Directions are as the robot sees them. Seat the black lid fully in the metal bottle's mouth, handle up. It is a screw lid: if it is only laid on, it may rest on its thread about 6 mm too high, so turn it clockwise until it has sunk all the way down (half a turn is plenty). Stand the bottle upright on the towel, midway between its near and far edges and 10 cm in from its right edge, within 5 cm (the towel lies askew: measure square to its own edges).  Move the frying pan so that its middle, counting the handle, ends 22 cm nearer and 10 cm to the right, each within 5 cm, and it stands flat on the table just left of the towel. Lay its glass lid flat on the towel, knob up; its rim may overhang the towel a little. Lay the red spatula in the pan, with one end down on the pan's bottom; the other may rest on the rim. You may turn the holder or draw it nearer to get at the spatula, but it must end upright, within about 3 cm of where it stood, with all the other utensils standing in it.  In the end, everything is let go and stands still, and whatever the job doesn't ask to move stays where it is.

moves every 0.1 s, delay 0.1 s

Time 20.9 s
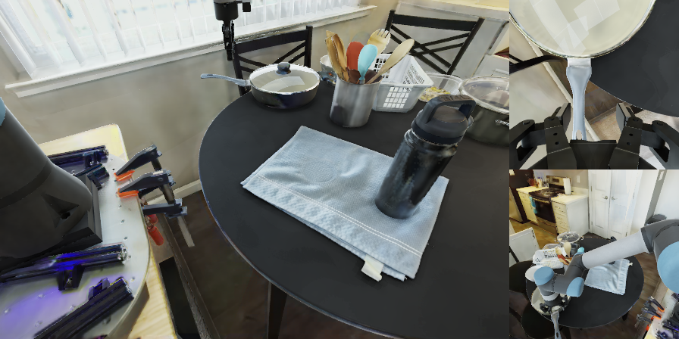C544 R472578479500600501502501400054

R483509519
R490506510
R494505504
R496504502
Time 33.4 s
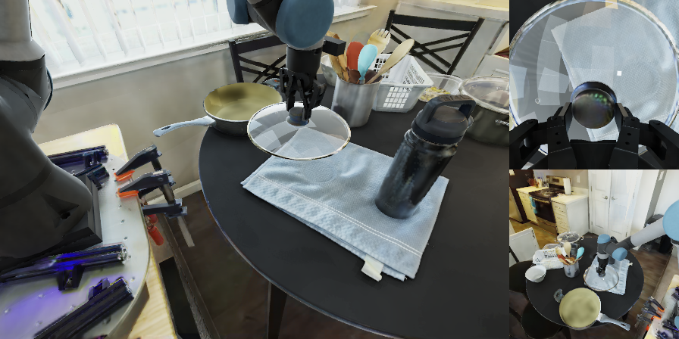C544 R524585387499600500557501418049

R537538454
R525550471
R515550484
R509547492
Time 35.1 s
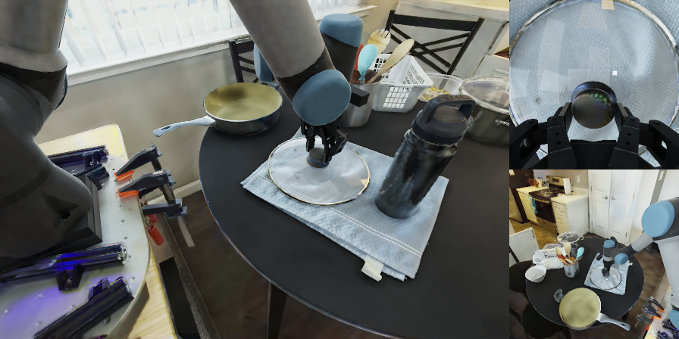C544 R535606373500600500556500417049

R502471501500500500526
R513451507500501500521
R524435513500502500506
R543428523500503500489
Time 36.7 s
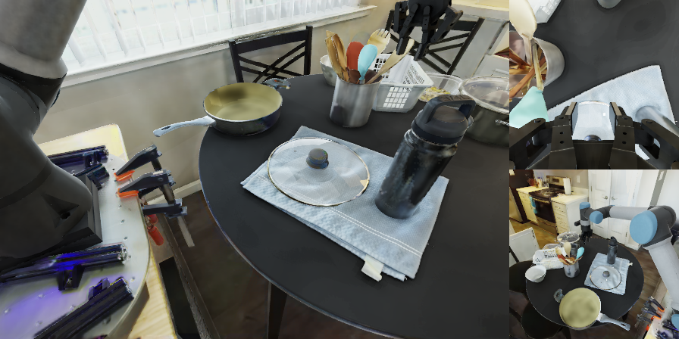C544 R587553401501600500547500412036

R496535551
R486546548
R480551546
R480547540
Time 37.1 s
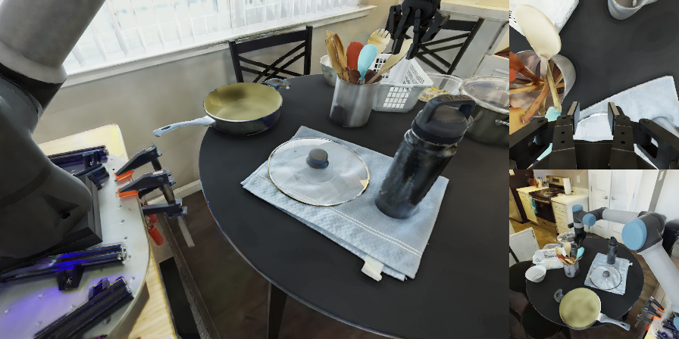C544 R588559413501600500546500411034

R481543534
R486532524
R490522515
R494514509
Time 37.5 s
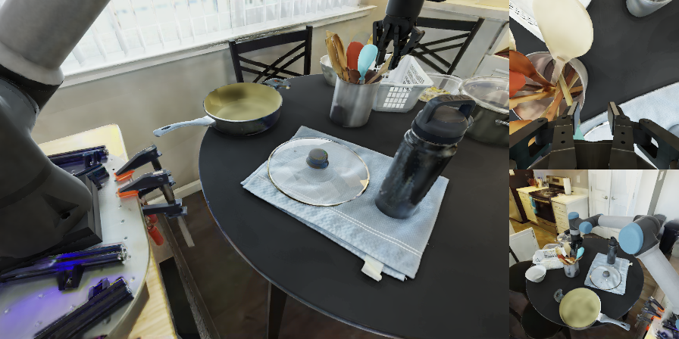C544 R584568421501600500546500411034

R496509505
R497506503
R497505502
R498504501
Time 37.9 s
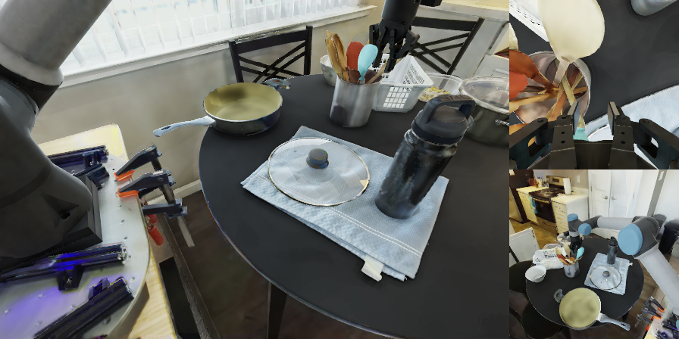C544 R583570423501600500546500411034

R498503500
R499501500
hold
hold
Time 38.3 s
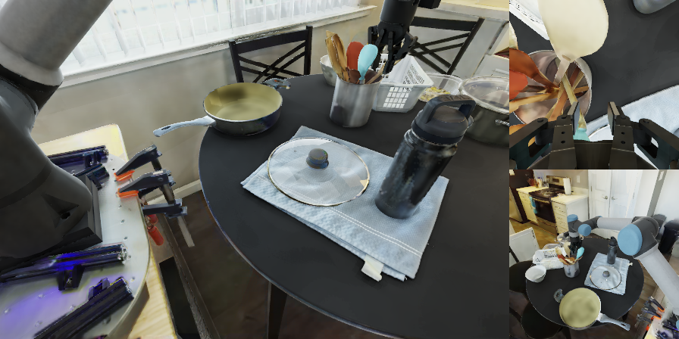C544 R583571423501600500546500411034

hold
R501512502
R502525503
R502537504
R502545504
R501542503
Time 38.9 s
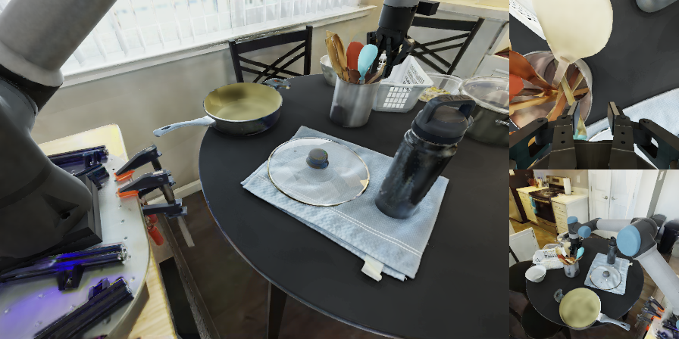C544 R583576424501600500546500411034

R501537502
R500527501
R500518500
R500511500
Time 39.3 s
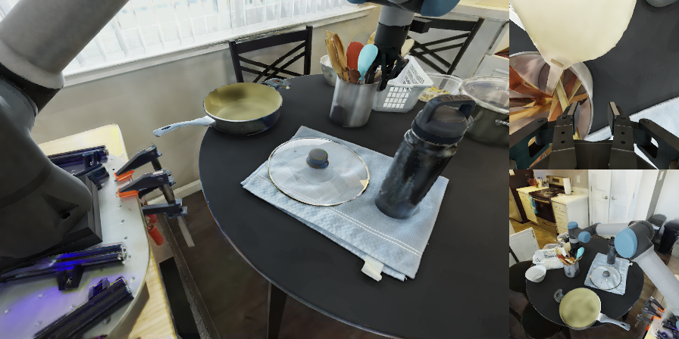C544 R583585424501600500546500411034

R500506500
R500503500500500500466
R501501500500500500466
R501498500500500500466
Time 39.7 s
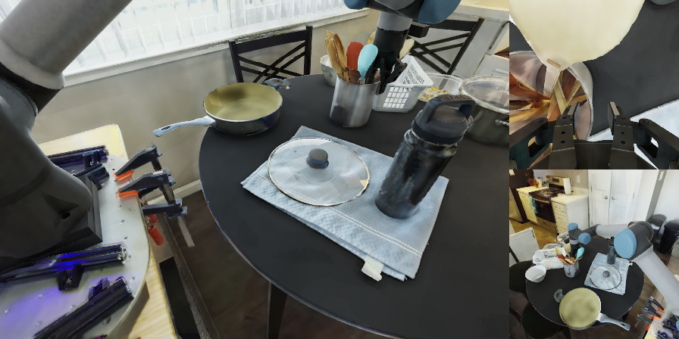C544 R583587424500600500546500411034

R501495500
R502493501500497500476
R504491502500494500491
R508491505500485500500
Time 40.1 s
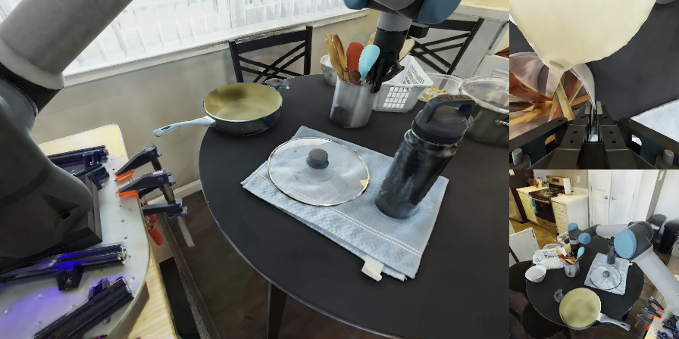C544 R583587424500600500547500412004

R512492508500477500500
R515493511501470500500
R516494513501466500496
R514496512501470500496
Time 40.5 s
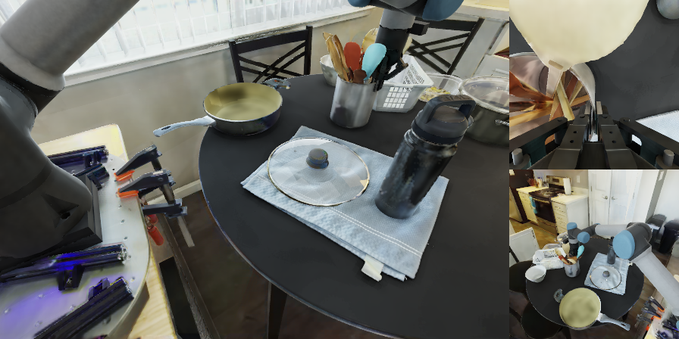C544 R585586425500600500561500420004

R511498511501475499496
R508498508500484499496
R506497505500490499496
R504496504500495499496
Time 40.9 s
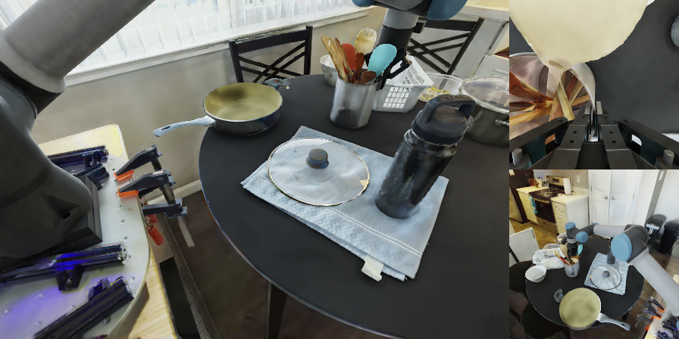C544 R588587428499600500576501435004

R503496502
R502496502
R502496501
R501496501
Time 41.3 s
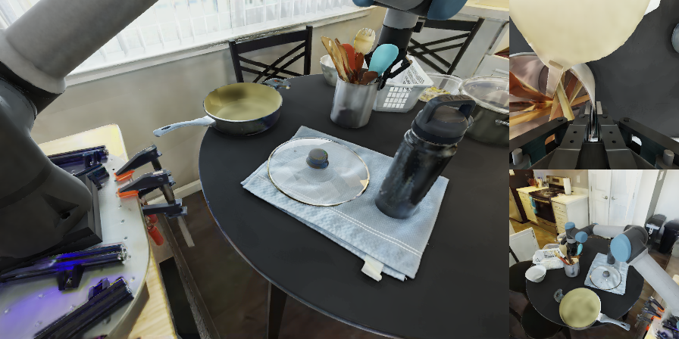C544 R588587428500600500578500438004

R501497501
R501497500
R501498500
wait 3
R500499500500500500530
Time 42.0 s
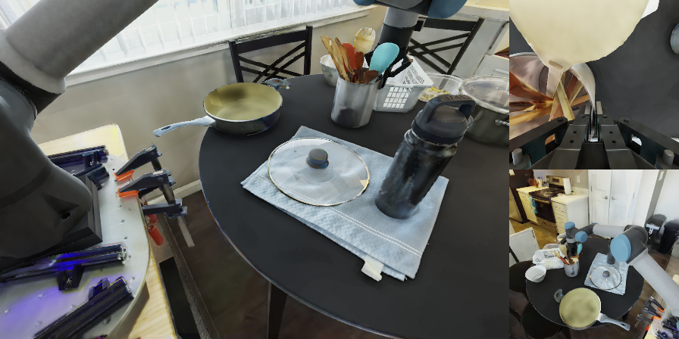C544 R589586428500600500578500438004

R500498500500500500530
R500485500500500500530
R500472500500500500530
R500454500500500500523
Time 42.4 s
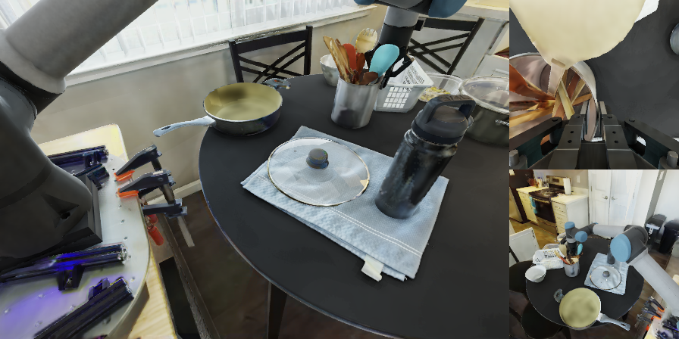C544 R589585428500600500578500438019

R499440500500500500508
R493424505496506494500
R488412511493512488500
R472416525487520480500
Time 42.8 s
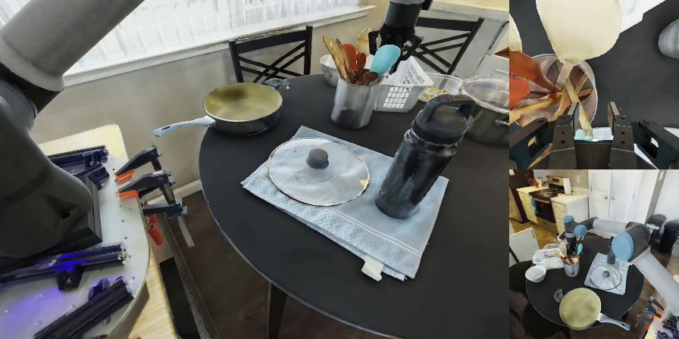C544 R588572429502600499578498437034

R458423537483525473500
R443447550481528470505
R432469560481529468505
R426486566481529468506
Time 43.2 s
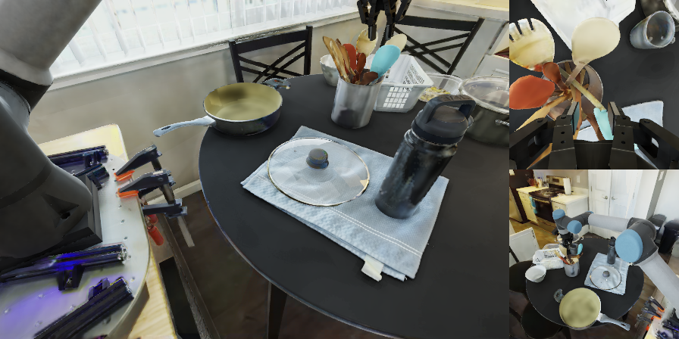C544 R580553437519597484562476425035

R423497569482528469506
R440509563484524473500
R458520558487520478500
R482525544491513485500
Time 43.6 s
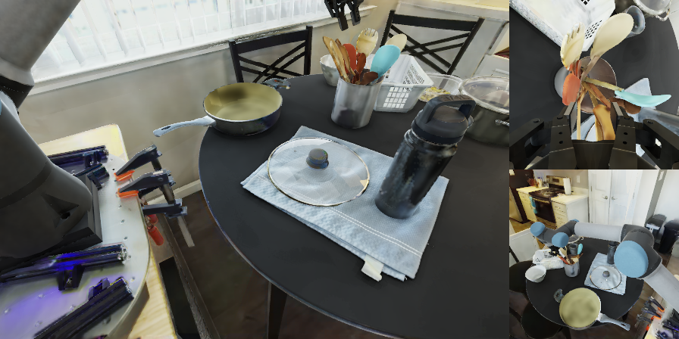C544 R564550453536586463534451419040

R499528532494508491500
R505524520496504495500
R506519511498502498500
R503514505
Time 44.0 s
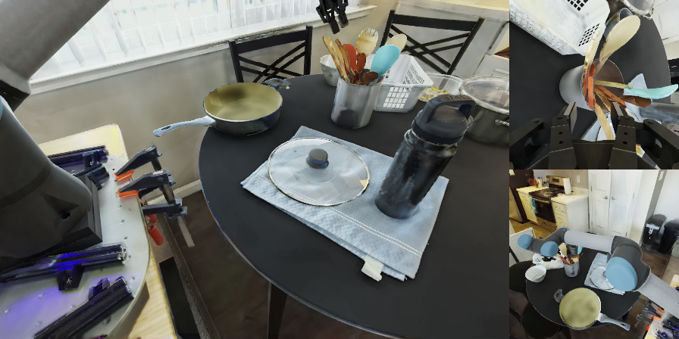C544 R561555462541580455522444420040

R501510502
R500508501
R499508500
R499507500
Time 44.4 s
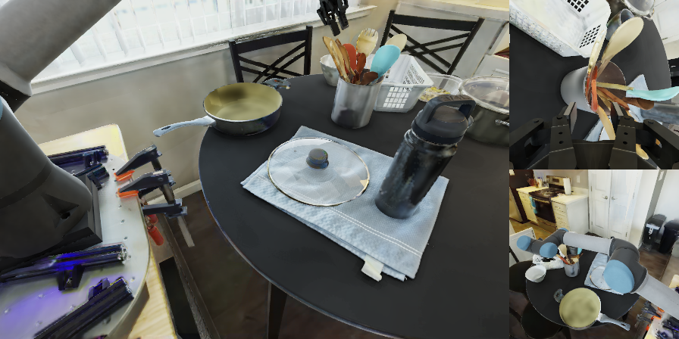C544 R562556463541579455521444420040

R499505500
R499503500
hold
hold
